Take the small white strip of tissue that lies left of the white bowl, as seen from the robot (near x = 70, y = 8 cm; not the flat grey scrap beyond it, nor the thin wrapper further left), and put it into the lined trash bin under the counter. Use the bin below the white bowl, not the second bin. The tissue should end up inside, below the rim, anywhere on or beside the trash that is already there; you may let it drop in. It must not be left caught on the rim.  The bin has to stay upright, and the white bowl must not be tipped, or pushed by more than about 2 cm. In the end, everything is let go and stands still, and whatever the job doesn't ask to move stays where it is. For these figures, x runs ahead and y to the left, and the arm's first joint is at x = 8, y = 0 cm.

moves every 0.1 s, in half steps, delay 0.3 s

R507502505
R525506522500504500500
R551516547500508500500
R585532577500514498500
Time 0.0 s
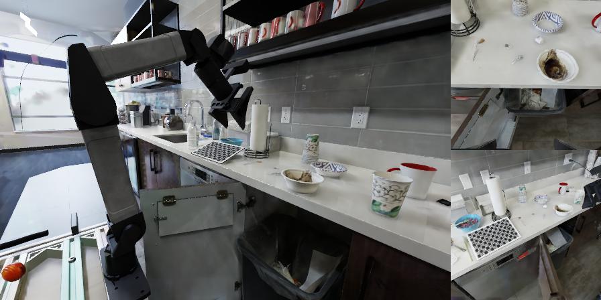C513 R507517394554570547567498426074

R607556604500520500500
R622574623500526498500
R628586634503530494500
R629598640506532491500
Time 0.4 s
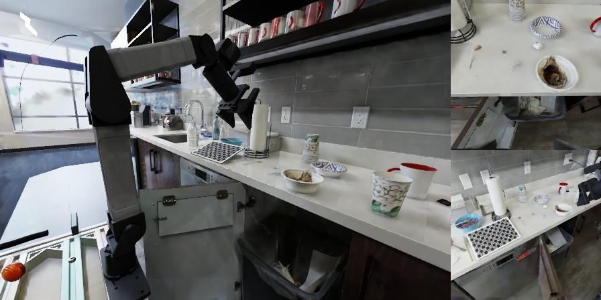C513 R514519401556570546565498424074

R624610637508534489500
R612620634510534489500
R598626623512532488500
R582622608512530488500
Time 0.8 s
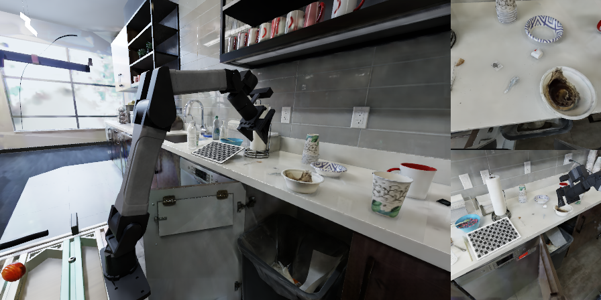C513 R533535423560570538555497417074

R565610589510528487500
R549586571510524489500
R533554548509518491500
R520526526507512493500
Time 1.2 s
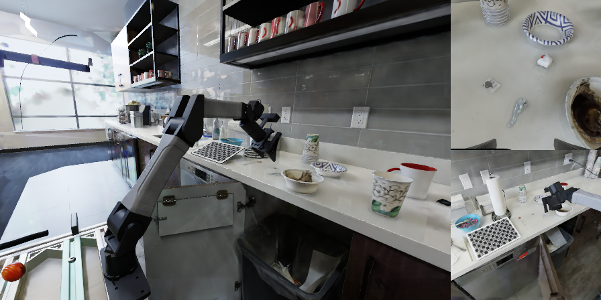C513 R546557441567567531544497410074

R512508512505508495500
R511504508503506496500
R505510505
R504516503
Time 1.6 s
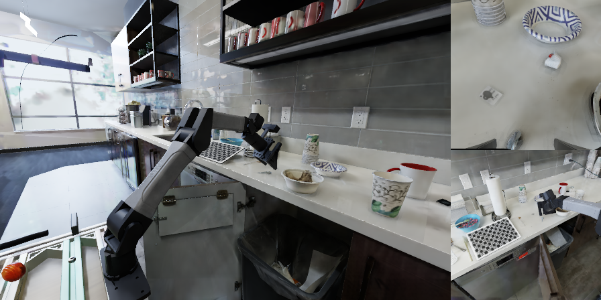C513 R551565448572564528538499407074

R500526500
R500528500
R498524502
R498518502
